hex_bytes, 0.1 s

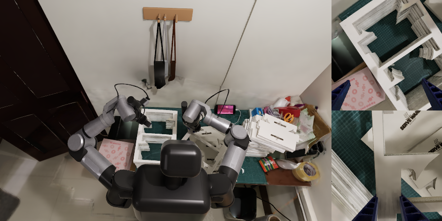R 196 1176 612, 14 98 14, 79 -3 -61, 30. L -122 1024 602, 25 91 34, 81 0 -59, 103. Camera 1368, 1 84 55, 100 -2 0

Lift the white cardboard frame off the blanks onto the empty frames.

7D67F07E27C27EE921FFF800800800800800800008
